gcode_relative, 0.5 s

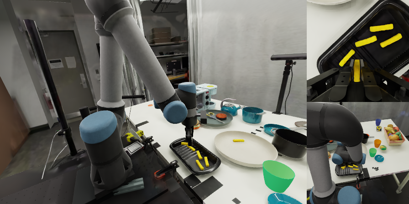R 382 -15 67, 0 0 -100, -74 -67 0, 10. Camera 9 -432 478, 41 86 -30, 87 -47 -14

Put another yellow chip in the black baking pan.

G91 G1 X-1.0 Y1.4 Z-5.1 A0.0 B0.0 C-0.1 S0.0
